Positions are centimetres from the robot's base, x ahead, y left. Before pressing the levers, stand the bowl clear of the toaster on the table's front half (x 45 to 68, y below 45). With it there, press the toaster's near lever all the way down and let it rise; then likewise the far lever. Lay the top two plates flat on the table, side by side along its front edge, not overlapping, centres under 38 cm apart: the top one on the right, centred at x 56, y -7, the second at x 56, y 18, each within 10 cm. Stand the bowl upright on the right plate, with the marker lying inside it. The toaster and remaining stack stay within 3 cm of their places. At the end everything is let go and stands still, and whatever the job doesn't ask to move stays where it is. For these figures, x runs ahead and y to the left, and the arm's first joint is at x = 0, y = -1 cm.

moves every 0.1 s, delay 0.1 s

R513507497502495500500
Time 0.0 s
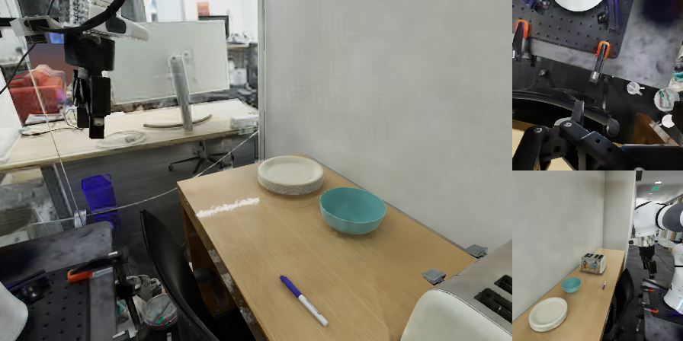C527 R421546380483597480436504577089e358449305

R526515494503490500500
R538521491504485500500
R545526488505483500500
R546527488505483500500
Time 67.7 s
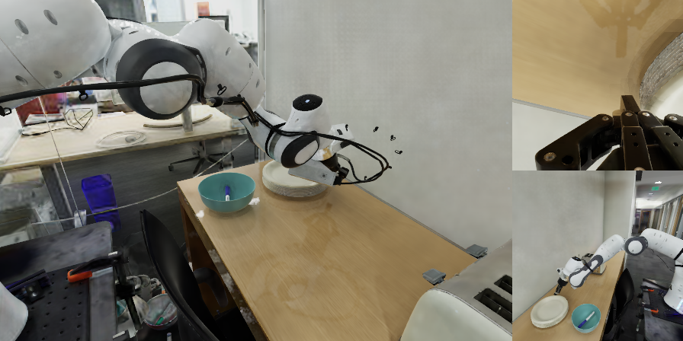C527 R557616460535585539422503562001e455513370

R498500498
R498501498
R498501498
R499500499
R499500499
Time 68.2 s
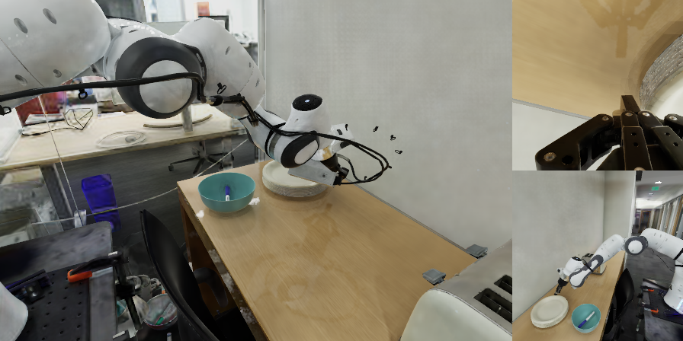C527 R557616459535585539422504562001e455512370

hold
hold
hold
hold
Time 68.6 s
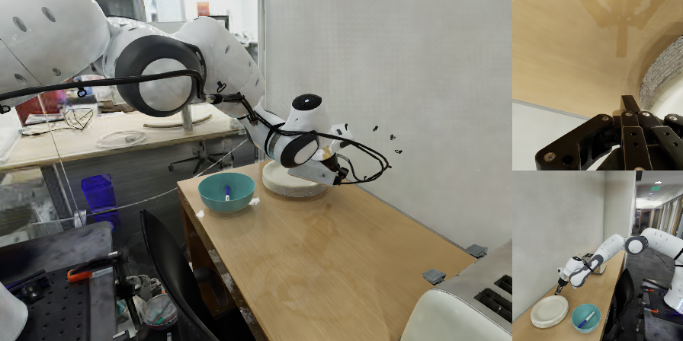C527 R557616459535586539422504562001e455512370

hold
R497500503
R494500506
R491500508
R489500509
R489500508
R489500507
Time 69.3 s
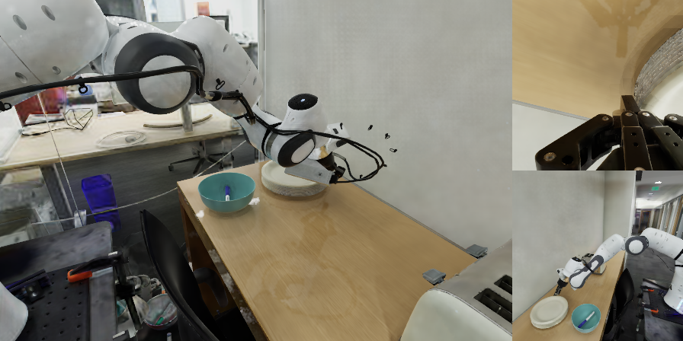C527 R555616461535585539422504562001e454511371

R491500506
R491500505
R491501506
R491501506
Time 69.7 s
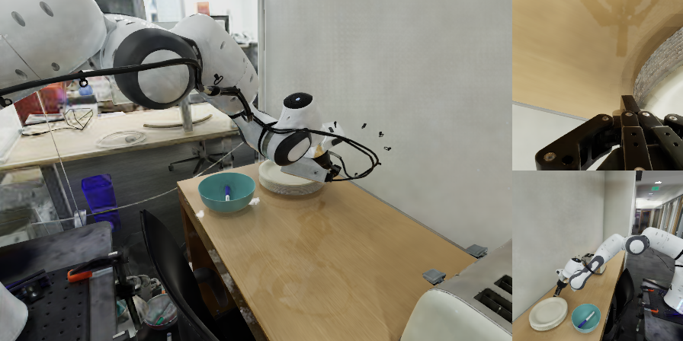C527 R553616463535585539422504562001e453510372

R493501505
R495501503
R497501501
R498501501
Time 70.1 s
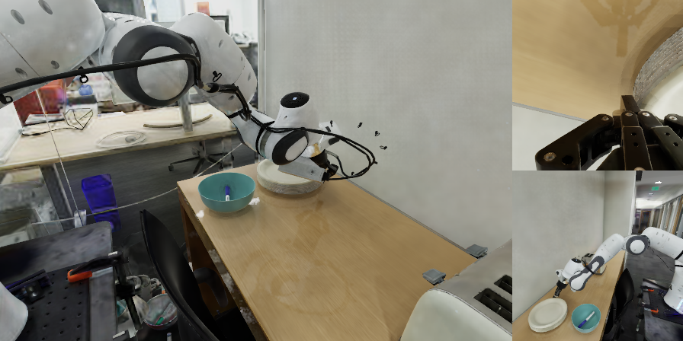C527 R551616464535585538422504562001e453510373

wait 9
R500497499
R501494499
R501491499
R501489499
R501491498
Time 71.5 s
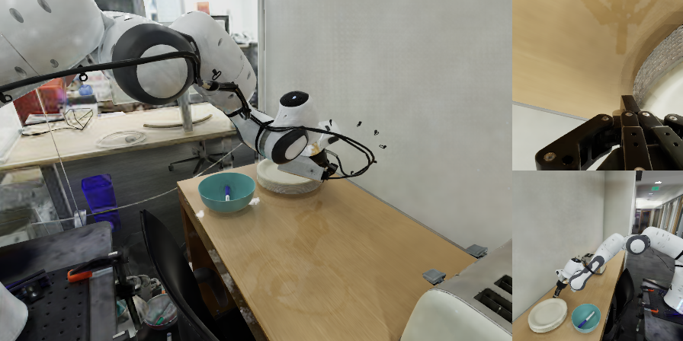C527 R551615465535585539422504562001e453509373

R500495498
R500498497
R500499497
R500500497
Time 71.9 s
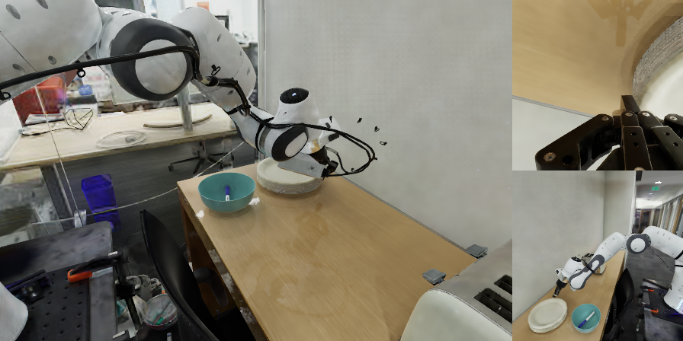C527 R551613465535585539422504562001e452508373

R501499497
R501499498
R501499498
hold
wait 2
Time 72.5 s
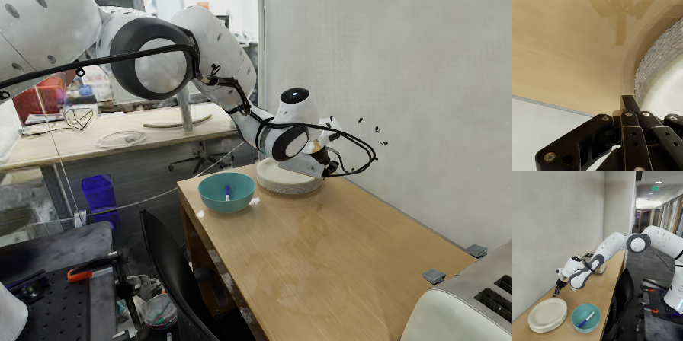C527 R551613464535585539422504563001e453508373

hold
hold
hold
hold
